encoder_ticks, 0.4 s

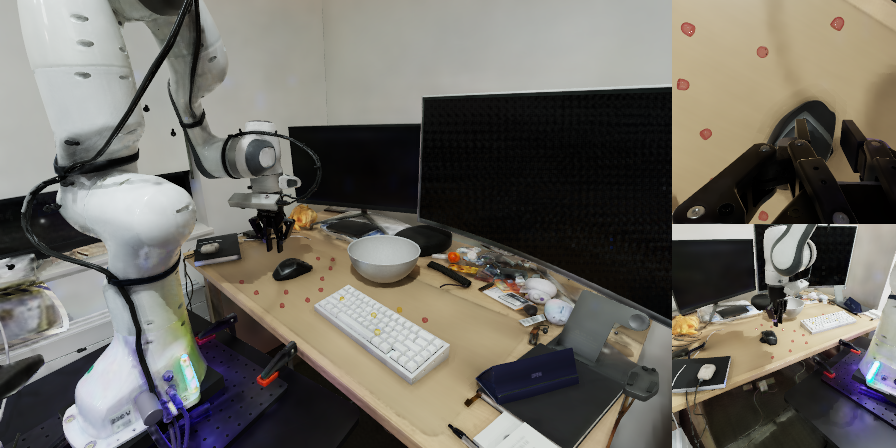R joints 5 -1 12 -152 -2 150 1, 407 117 114, -1 0 -100, -26 96 0, 31. Camera -217 -560 503, 76 56 -34, 58 -81 -4
2102,2034,2179,322,2030,3759,2060,31

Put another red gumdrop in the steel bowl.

2179,2113,2242,276,1948,3881,2283,31
